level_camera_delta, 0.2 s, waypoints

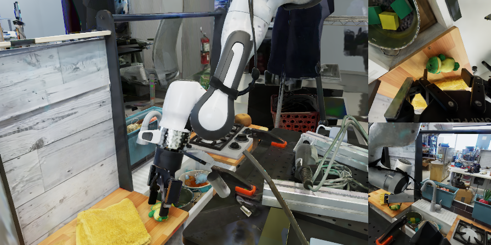R -70 508 662, -21 93 -31, 46 -18 -87, 76. Camera 646, 0 37 93, 100 0 0

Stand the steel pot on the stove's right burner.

R501500499499501499499
